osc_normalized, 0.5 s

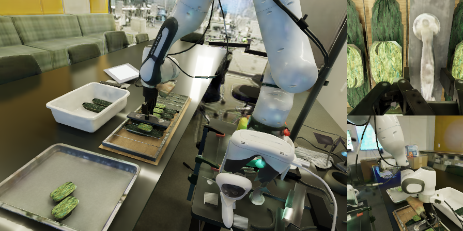R 513 -52 73, 0 0 -100, -10 99 0, 48. Camera 123 716 586, 28 -82 -50, -92 -38 12

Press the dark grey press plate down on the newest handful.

[-0.005, -0.002, -0.001, 0.000, 0.000, 0.000, -0.07]
